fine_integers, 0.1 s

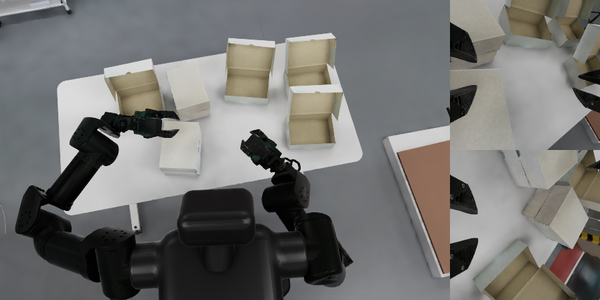R 408 -120 151, 69 34 -64, 62 -73 27, 35. L 467 131 178, 21 -64 -74, -90 17 -40, 34. Camera 4 -26 1320, 30 -1 -95, -7 -100 -1
40817,-12045,15144,-25759,-11292,-13069,3545,46735,13132,17827,16036,-22221,10144,3401

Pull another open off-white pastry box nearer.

40789,-15648,15213,-26783,-8917,-13164,3427,47945,10247,18063,15898,-22416,10119,3364
